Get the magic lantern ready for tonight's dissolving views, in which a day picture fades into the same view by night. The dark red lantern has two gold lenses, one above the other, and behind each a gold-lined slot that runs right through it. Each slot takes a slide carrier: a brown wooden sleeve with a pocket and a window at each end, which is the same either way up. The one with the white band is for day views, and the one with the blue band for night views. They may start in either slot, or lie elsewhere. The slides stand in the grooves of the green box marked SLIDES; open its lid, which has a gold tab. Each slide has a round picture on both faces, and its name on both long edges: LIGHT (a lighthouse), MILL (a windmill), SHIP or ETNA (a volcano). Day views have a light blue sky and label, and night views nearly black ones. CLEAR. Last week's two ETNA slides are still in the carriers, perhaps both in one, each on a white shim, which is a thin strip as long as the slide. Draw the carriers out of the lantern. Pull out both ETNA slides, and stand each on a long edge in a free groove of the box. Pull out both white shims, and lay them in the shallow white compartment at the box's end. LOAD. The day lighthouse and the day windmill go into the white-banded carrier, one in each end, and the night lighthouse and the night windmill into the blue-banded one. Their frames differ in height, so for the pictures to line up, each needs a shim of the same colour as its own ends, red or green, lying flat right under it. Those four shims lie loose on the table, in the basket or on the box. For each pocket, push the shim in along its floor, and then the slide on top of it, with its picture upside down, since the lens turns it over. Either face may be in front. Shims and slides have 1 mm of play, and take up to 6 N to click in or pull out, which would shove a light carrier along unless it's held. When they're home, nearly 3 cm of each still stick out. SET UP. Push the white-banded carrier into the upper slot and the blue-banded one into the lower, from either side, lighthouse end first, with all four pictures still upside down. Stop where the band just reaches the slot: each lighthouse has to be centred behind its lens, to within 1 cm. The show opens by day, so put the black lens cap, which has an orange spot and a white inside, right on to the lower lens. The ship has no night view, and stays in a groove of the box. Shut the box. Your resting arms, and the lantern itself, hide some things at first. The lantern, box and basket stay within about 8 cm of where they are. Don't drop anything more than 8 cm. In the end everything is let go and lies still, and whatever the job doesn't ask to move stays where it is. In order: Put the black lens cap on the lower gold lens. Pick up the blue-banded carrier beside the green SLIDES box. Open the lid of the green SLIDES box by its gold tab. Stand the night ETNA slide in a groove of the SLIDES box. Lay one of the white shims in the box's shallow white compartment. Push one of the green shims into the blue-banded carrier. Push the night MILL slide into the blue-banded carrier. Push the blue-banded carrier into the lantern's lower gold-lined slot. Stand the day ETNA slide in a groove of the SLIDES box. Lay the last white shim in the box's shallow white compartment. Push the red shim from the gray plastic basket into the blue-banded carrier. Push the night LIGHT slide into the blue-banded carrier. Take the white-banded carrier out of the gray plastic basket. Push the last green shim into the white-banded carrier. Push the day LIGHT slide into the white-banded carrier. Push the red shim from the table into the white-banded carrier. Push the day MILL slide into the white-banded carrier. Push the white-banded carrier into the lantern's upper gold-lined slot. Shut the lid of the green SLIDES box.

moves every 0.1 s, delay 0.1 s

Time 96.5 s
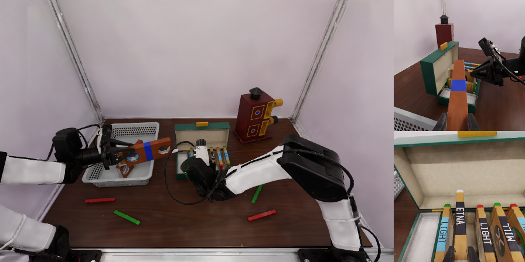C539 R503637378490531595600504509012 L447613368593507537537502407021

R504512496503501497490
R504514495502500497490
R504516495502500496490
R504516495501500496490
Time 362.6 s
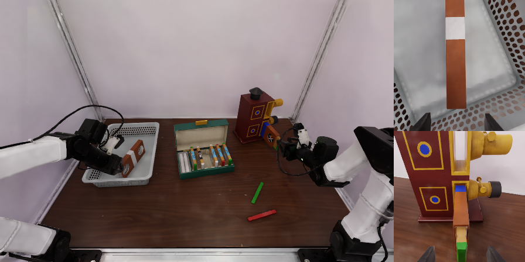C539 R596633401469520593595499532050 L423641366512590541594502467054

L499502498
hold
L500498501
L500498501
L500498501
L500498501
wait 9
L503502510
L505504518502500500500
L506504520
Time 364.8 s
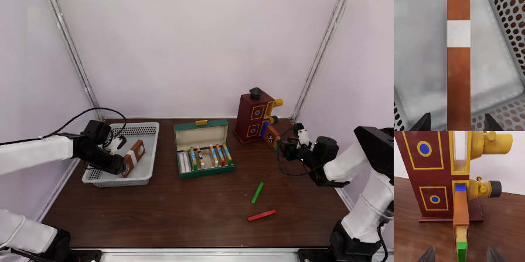C539 R596633401469520593595499532050 L424644371511590541595503468054

L507503514
L506503513
L506504514500500500500
L506505513
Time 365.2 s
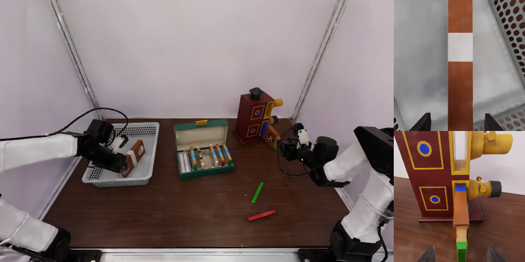C539 R596633401469520593595499532050 L424645373511590542595503468054

L507505513499500500500
L506503511
L505501508
L505500506
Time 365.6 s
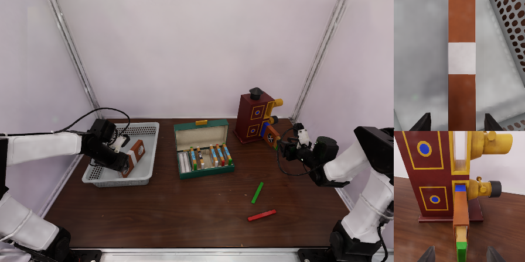C539 R596633401469520593595499532050 L425647376511590541595503468054

L504500505
L504500505
L504500505
L504501504
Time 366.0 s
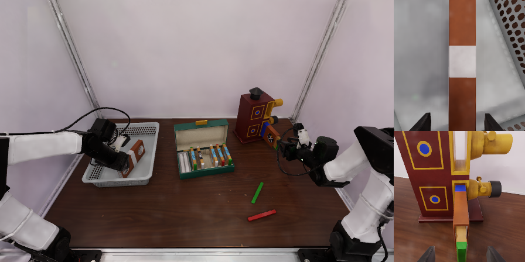C539 R596633401469520593595499532050 L425646376511590541595503469054

L503501502
L502501500
hold
hold
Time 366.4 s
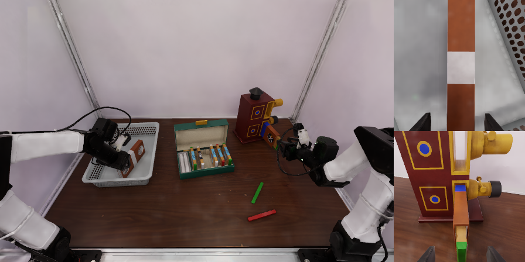C539 R596633401469520593595499532050 L426647377511591541595503469054

hold
L500500500500501500460
L500500500500501500460
L500500500500501500461
L500500500500501500480
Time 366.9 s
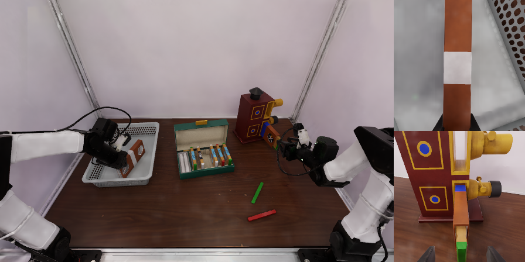C539 R596633401469520593595499532050 L426647377511590541595503469021

L500500500500501500480
L500500500500500500480
R491495489499495500500 L499491495497500500490
R481490478497490501500 L498483490495500501490
R473484468496486501500 L497475486493501501490
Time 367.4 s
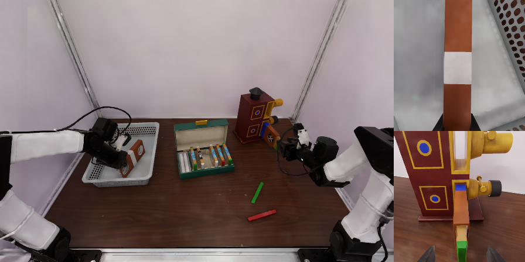C539 R595633399468521592595500533050 L426645377511591540595502469021

R473483472498486501500 L497478485494501501490
R470485473498484501500 L498472487496501501490
R464493472496482501500 L500466491499502500490
R457493467496479501500 L501457496502502500490
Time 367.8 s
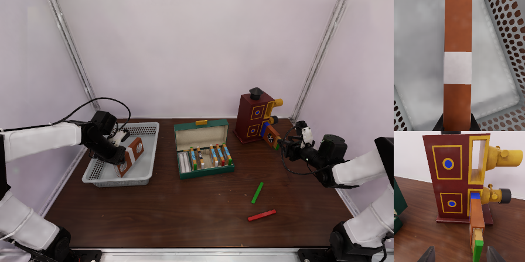C539 R590625392458520589591502542050 L425639376510593536595502469021

R463491472498482501500 L501464496503502499490
R463490475500482501500 L504463488500506500490
R462492478500481501500 L507463480497509501490
R457491476500479501500 L511457476495513501490
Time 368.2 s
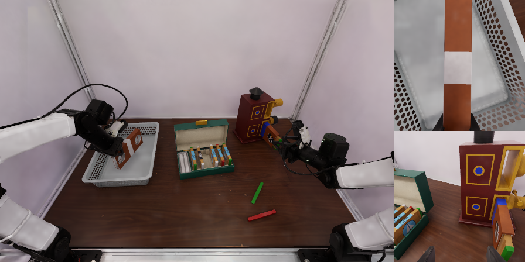C539 R581620386445518582583502555050 L426628377511592538594503467021

R452488476502477501500 L518455476497517500490
R450485477503475501500 L522457475499521499490
R456486481504478501500 L522467476499520499490
R455485483504477501500 L524475476500522499490
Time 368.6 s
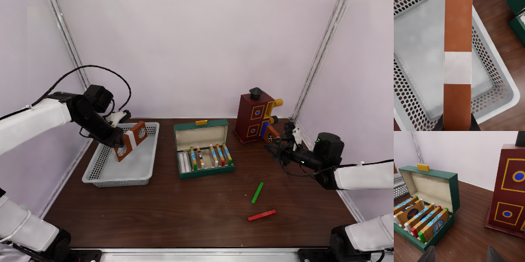C539 R568618380430517569571504571050 L432615374517591537588503453021

R453484484504476501500 L526481477500523499490
R458486487504478501500 L523486480501521498490
R456489486503477501505 L525489480501522498490
R455491484502477501505 L526491480501523498490
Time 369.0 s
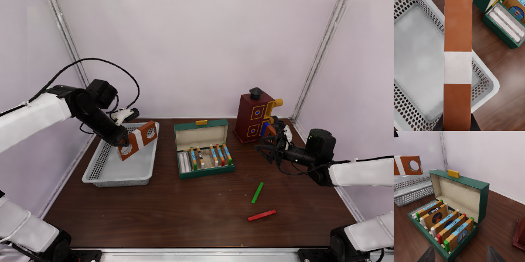C539 R557615376418514556556503583052 L439611370523591533578503437021

R458490485502478501500 L524492481501521498490
R456489484503477501500 L526493480501522498490
R456489483502476502500 L526496479501523498490
R460492484502478501500 L523497481500521498490
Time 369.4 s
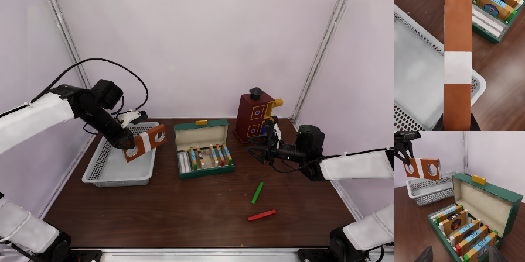C539 R545613373409512539539502592055 L446611366529591530564504424021

R458492482501477501500 L525499480500522498490
R457491481502476501500 L526500479499523498490
R461492483502478501500 L524501481499520498490
R459493481501477501500 L526503480498522499490
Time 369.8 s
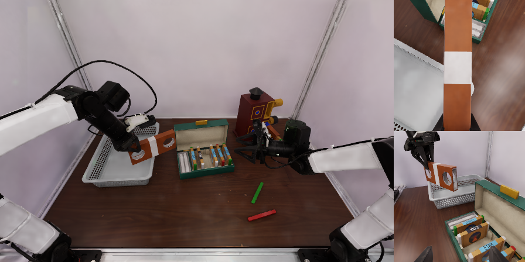C539 R532610369403511520520501598055 L453611362535591524548505413021

R458494480500477501500 L526503479498523499490
R462494482500479501500 L523503481498521499490
R460494483501479501500 L523503481498520498490
R463495485501482501500 L521502482498517499490
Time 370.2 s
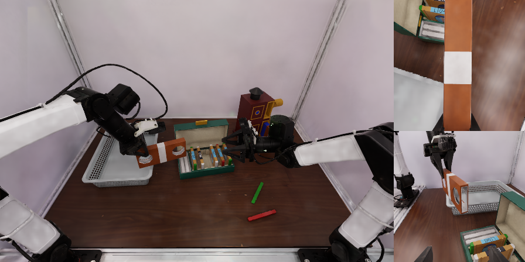C539 R521608366400509502502501600055 L460612358538591518532505405021

R463495487501483501500 L520502483497516499490
R471497488500486501500 L517501485497513499490
R476498489500489500500 L509500488497509498490
R480499490500492500500 L504500490497505498490
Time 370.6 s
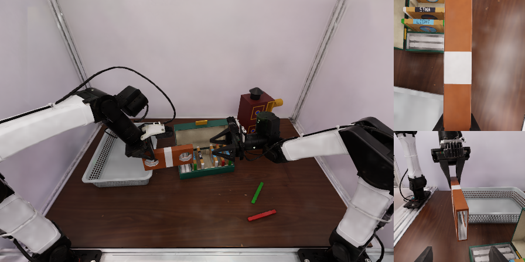C539 R513607364401508491490500600055 L465613356539591513521505402021

R480498490500493500500 L502498490497504498490
R481499490500494500500 L502499491497503498490
R483500493500495500500 L502499491497503498490
R485500494500496500500 L502499491497503498490
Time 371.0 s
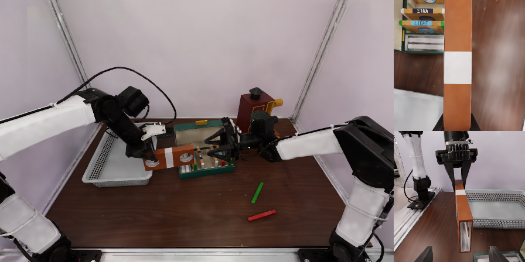C539 R508607362401508486486499599055 L465613356540591513520505402021

R485499495500496500500 L501499491497503499490
R485499496500496500500 L500499493498502499490
R486498496500497500500 L500499495
R489499497 L500499498
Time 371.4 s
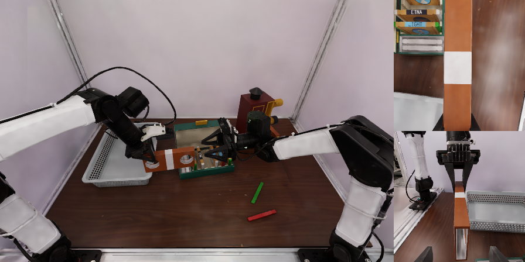C539 R506606361402507484484499599055 L466613354541591510518502402021

R491501497
R492500498
R493500498
R493500498
R493500498
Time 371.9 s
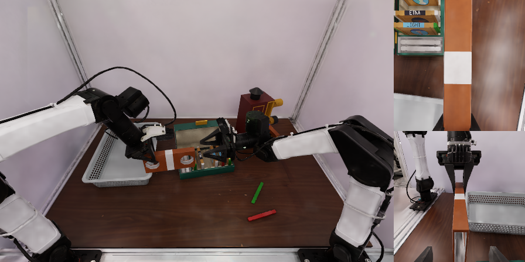C539 R505606361402507483483498599055 L466613354541591509518502402021

R494501498
R496502499
R499502500
hold
